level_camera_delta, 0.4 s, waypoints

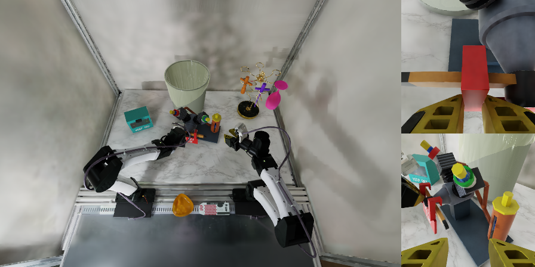R 156 727 433, -67 26 69, 71 0 70, 33. L -93 839 485, 19 64 75, 98 -3 -22, 14. Camera 952, 2 86 51, 100 -2 0

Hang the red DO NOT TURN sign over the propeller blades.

R500500500500500500501 L499511496504500499486
